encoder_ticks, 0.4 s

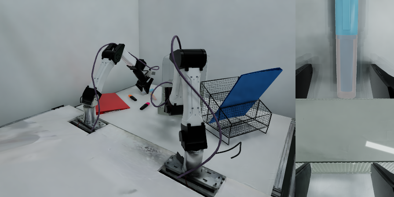R joints 46 107 27 63 30 9, 319 -49 64, 91 31 -26, 32 -95 -1, 66. L joints 14 135 100 -20 10 15, 552 376 18, 59 -7 -81, -14 -99 -1, 62. Camera -548 -538 516, 72 58 -37, 63 -78 0
2575,3264,2352,2770,2392,2154,66,2209,3583,3191,1822,2159,2214,62

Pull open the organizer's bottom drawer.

2576,3267,2354,2754,2405,2156,55,2207,3620,3176,1861,2157,2206,62
